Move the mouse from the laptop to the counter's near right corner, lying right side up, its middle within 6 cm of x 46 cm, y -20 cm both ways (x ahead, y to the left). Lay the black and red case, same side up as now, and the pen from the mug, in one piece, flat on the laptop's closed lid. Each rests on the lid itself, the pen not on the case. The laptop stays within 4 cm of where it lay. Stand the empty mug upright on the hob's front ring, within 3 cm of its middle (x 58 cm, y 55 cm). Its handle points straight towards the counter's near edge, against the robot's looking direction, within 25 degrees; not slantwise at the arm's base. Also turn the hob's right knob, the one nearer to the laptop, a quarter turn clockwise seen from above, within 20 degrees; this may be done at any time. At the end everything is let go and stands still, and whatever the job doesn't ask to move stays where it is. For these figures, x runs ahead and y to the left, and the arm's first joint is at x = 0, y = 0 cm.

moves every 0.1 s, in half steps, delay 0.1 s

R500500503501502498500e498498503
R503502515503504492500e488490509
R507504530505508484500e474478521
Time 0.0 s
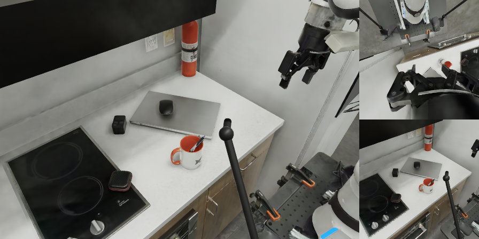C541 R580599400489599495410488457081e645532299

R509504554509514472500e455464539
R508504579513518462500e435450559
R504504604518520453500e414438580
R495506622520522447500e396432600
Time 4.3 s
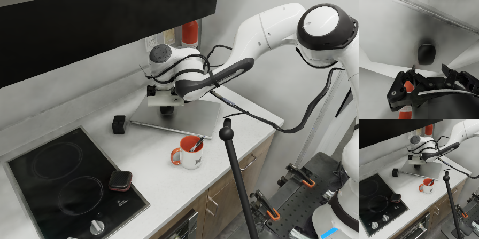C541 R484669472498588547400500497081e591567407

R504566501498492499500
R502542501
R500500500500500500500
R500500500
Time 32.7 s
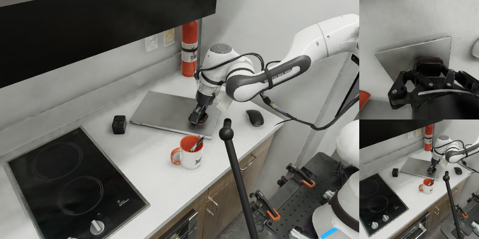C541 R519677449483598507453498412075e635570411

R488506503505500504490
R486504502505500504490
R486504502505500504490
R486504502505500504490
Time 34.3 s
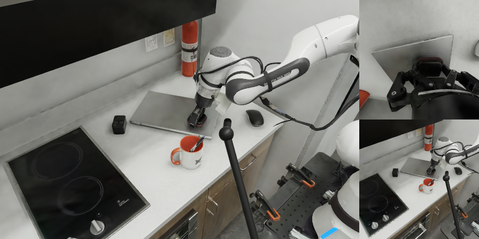C541 R517678449481598509453500412082e634570411

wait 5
R500462500
R501424498
R505390481500490497500
R512372461499480492500
R519378429498466486500
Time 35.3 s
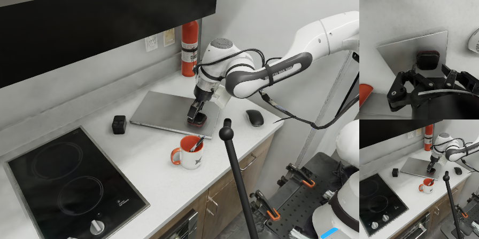C541 R514665449479597509455498411082e636566409

R522388409496456482500
R524416403496452482500
R524436405496452482500
R525458408497452485500
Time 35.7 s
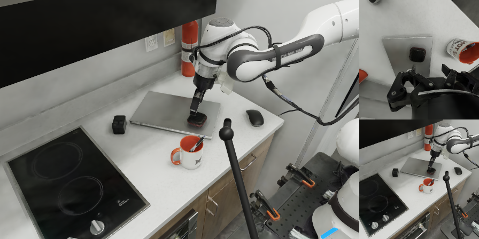C541 R515650436484599504474500403082e638560405

R523470407497452485500
R524480405497450485500
R523486404498450483500
R521490410499452484500
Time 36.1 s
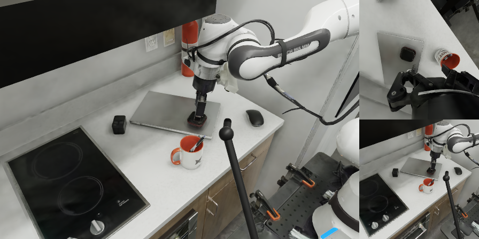C541 R516646421491600500500500400082e638557403

R518492421500456487500
R515492434500462487500
R513492457500472490500
R509492464499476492500
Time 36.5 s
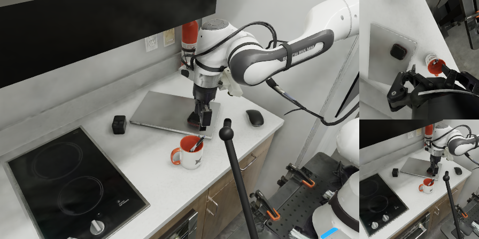C541 R517647412495600500515501401082e638556403

R509490469499478492500
R507490470499480492500
R507490470500482493500
R508490473499484494500
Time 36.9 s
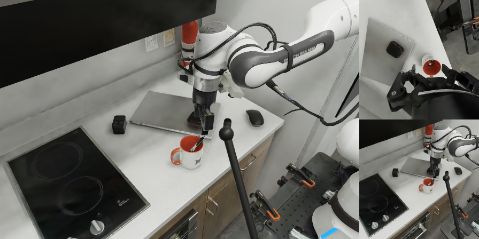C541 R517647408497600500523501403082e637556403

R508490476499484494500
R509490479500484493500
R509488479500484493500
R507488485499488494500
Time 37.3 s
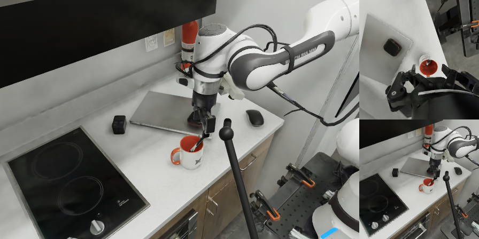C541 R517647405498600500528501404082e636556403

R506488489499490494500
R505490494499492494500
R506490495498494496500
R505488496498494496500
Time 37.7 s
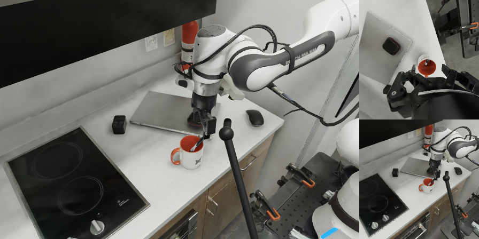C541 R517647404498600500530501405082e636556403

R505488496498494496500
R506490499
R502492504
R501494506
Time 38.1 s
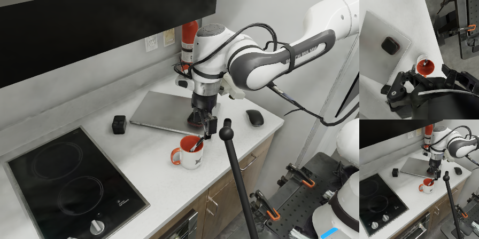C541 R518646403500600499532499405082e636555403

R499496504
hold
hold
hold
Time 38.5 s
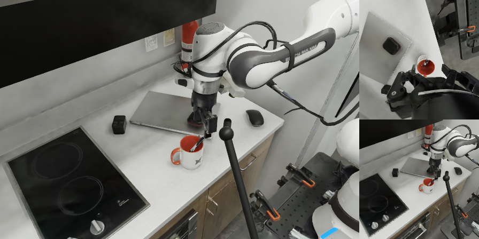C541 R518645404500600500532500405082e636555403

hold
R500522500500498500460
R503544500500494500460
R502570501500494500460
R498588499502494501467
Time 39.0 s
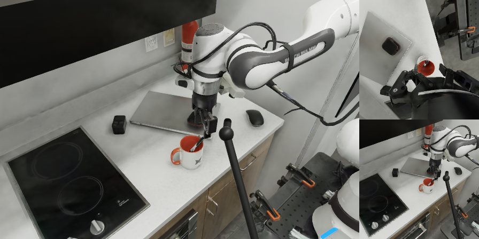C541 R519648404502600499533499406059e635555403

R492572497502496504476
R490548493501498506486
R489524492500498507500
R486514492500500507500
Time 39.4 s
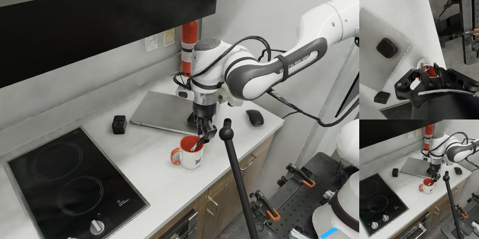C541 R520656405503600500535498406035e633556404

R486512492500500507500
R488512493500500507500
R490512493500500507500
R493512492
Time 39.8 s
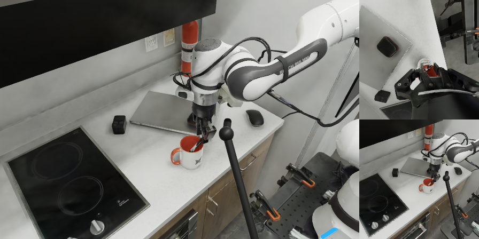C541 R519656405501600500536500407035e633557405

R496508492498502503465
R499504494499502502465
R498500499500502500467
R500498500500502500477
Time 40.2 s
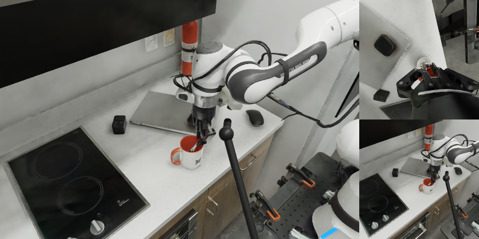C541 R518658404500600499536500407014e634558406

R502498501500502500486
R502498501500500500487
R502498501500500500487
hold
